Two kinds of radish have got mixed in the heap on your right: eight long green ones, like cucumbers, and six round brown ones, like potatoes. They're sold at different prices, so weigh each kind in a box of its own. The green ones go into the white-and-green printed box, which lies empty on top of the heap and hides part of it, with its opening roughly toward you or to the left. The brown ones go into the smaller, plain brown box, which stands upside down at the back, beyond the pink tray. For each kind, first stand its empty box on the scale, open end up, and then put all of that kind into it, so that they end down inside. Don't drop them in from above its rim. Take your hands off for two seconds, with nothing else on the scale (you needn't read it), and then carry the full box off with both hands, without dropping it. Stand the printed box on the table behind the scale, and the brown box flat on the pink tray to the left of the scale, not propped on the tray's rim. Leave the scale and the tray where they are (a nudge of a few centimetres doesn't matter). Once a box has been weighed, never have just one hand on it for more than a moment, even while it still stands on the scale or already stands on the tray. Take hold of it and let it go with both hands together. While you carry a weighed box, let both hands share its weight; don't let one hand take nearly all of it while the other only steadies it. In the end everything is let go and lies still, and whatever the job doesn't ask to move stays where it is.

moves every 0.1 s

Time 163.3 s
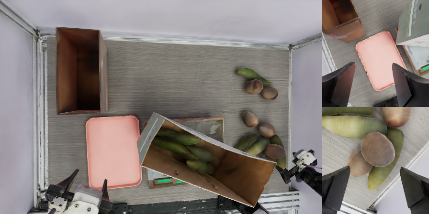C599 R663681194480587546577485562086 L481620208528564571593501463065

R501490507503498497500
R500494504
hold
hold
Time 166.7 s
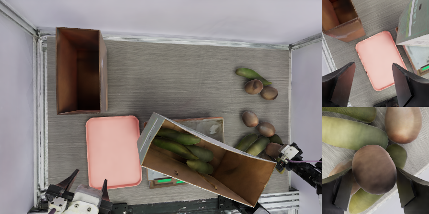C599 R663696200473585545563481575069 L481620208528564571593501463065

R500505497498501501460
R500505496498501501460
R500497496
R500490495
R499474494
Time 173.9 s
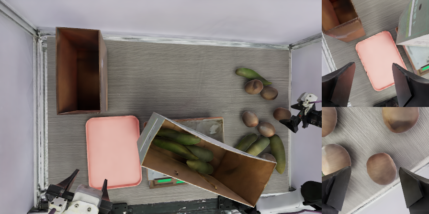C599 R672691241461587529568506573083 L481620208528564571593501463065

R506465461498517494500
R511473459500519493500
R517480463502519491500
R517491459501520492500
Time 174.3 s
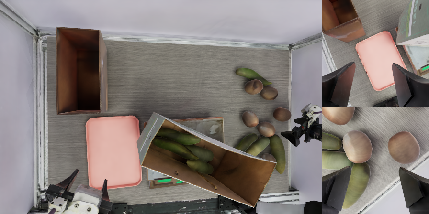C599 R671687226467590529579510561083 L481620208528564571593501463065

R518494459501519492500
R518494462502518491500
R517494466503516491500
R516494474503513491500
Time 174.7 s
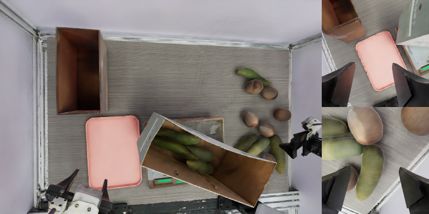C599 R672689212474591531588510546083 L481620208528564571593501463065

R514494480503511492500
R513494484503508493500
R511495484502507494500
R511494486503506494500
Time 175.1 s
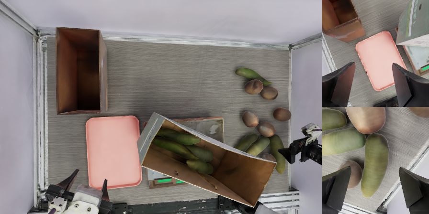C599 R673690206477592531591509540083 L481620208528564571593501463065

R510493489503505494500
R509493491503504494500
R510492492503504494500
R509493491502504494500
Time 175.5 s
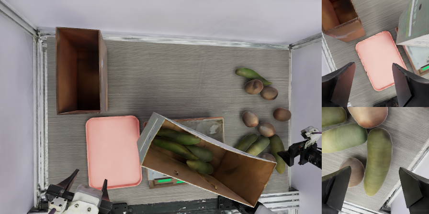C599 R672691203478592532593509537083 L481620208528564571593501463065

R510493490502504494500
R510492493502503494500
R510492496503503494500
R510491498503502494500
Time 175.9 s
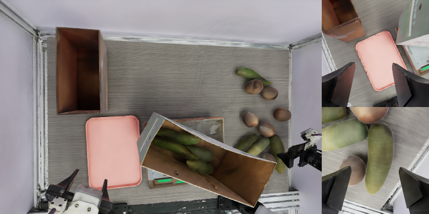C599 R673691201479593532593509535083 L481620208528564571593501463065

R509491499503502494500
R510490499503502494500
R510490499503502494500
R508492499503501495500
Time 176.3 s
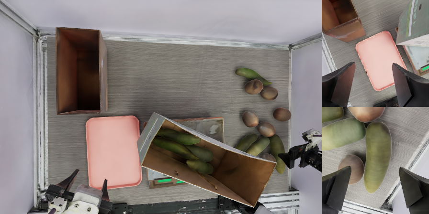C599 R674690201483593534594505534083 L481620208528564571593501463065

R506495500502500497500
R502499500
R501502500
R500502501
R500502501
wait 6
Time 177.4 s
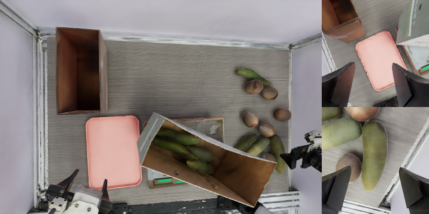C599 R675688201485592535594503533083 L481620208528564571593501463065

hold
R501508498492502498500
R502514496484504496500
R503519493478506493500
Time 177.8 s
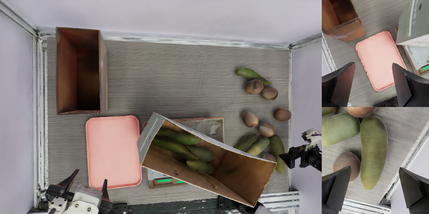C599 R675692200486595527594504533083 L481620208528564571593501463065

R503518494475507492500
R504517496482506492500
R506517499490506493500
R505518499496505495500
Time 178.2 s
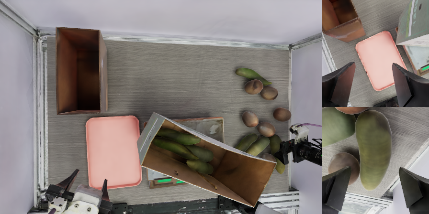C599 R676700199491599511595505530083 L481620208528564571593501463065

R503520501499504496500
R500521501499503498500
R499520503499503499500
R499517503
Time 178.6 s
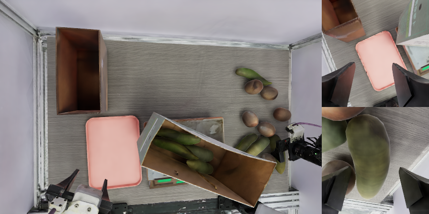C599 R677706199493599510596504528083 L481620208528564571593501463065

R498515502
R497511501
R497509501
R497506500499501499491
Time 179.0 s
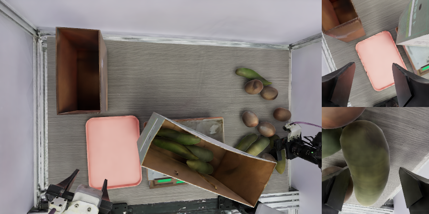C599 R677709199494599511596503528082 L481620208528564571593501463065

R496504500499501499492
R496502500499501499494
R496501500
R496500500
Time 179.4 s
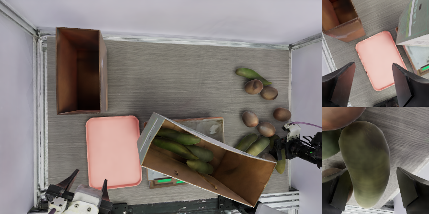C599 R677710199494599511596503528075 L481620208528564571593501463065

R496500500
R497499500499501500493
R498499500499501500493
R499499500500501500494
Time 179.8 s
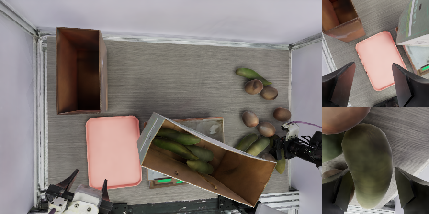C599 R676710199494599510596503528068 L481620208528564571593501463065

hold
hold
hold
R500499500500500500460
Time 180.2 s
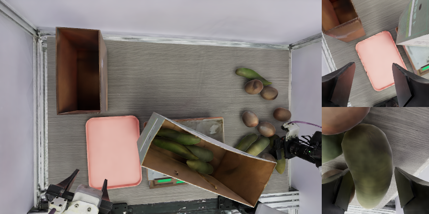C599 R676710199494599510596503527063 L481620208528564571593501463065

R500499500500500500460
R502499501501500499460
R502499501500499499460
R502499501500499499460
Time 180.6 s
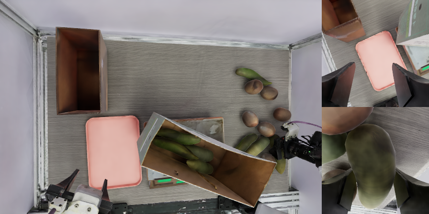C599 R675710199493599510596504526059 L481620208528564571593501463065

R502491501
R502484501
R502468500
R503451501
R504437502
R504429501503500498490
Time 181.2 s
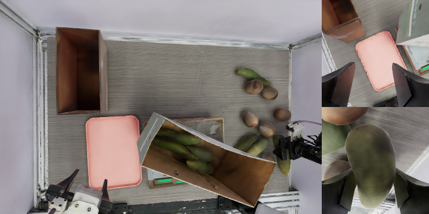C599 R676702200493599509596504526059 L481620208528564571593501463065

R502437498
R498448494
R497465492
R497476492
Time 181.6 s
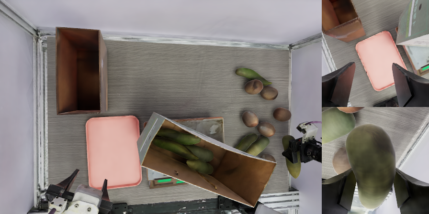C599 R676691200493599510596504526059 L481620208528564571593501463065

R499481494
R501482497
R503482499502500498490
R503482500503500498490
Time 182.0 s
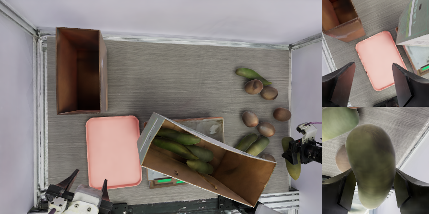C599 R676690199492599508596505526059 L481620208528564571593501463065

R503483501503500498490
R502488500503499498490
R501494500
hold
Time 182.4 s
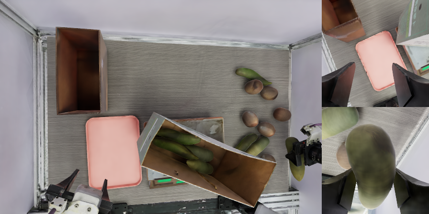C599 R676686200494599511596502527059 L481620208528564571593501463065

R501503500
R501503500
R501503500
R501503501
R501503501
R501503500
R501503500
R501503500
R500503499
R500503499
R500503499
R500503500
R499503500
R499502500
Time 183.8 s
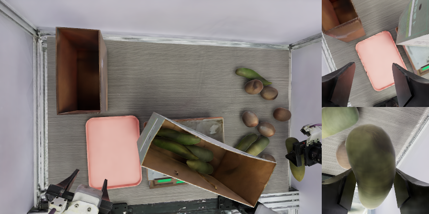C599 R676686199494599511596503528059 L481620208528564571593501463065

R499502500
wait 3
R488491506503499503490
R476482513507497506490
R460467522513494509490
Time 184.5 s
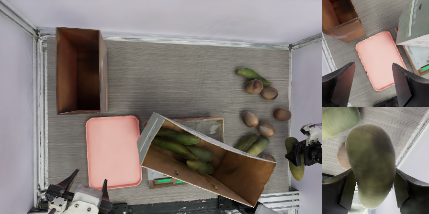C599 R675686200492599511596504529059 L481620208528564571593501463065

R447451532519491512490
R438436538525490512490
R452444528521493509490
R451443525521494510490
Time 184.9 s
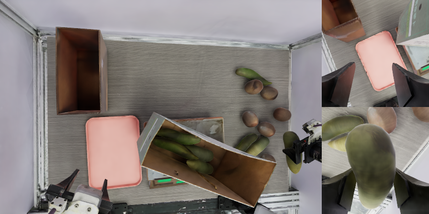C599 R662674209482595526592506539059 L481620208528564571593501463065

R450442523521494511490
R442437528523492512490
R452445525521493510490
R450439523523492511490
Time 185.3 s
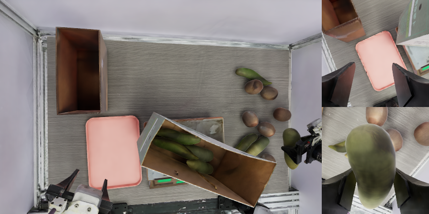C599 R650662216474589537588507547059 L481620208528564571593501463065

R449436522524492513490
R443428524526490514490
R451438520523491512490
R449433519525490513490
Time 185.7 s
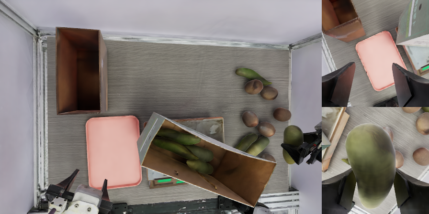C599 R639650221464580547584506554059 L481620208528564571593501463065

R449429517525490515490
R458439515522491512490
R452430517526489514490
R450425516527488515490
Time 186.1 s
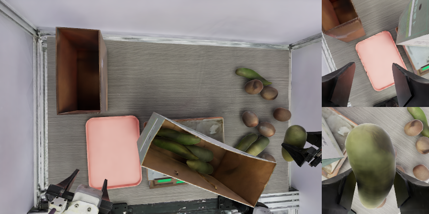C599 R629639225455571554580506560059 L481620208528564571593501463065

R458434513524490513490
R453423514527488514490
R450419512527486516490
R459430510523488513490
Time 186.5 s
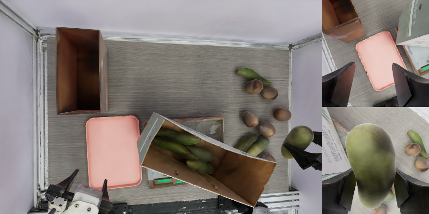C599 R619625227445558560576503565059 L481620208528564571593501463065

R454423510525486515490
R452424508523485516490
R461438508519487514490
R456430505521486515490
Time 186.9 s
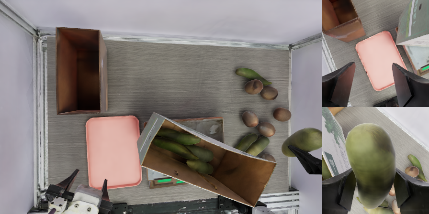C599 R610611230436544562570502571059 L481620208528564571593501463065

R452426498520485515490
R459435498519487513490
R453429493520485514490
R450435482517485514490
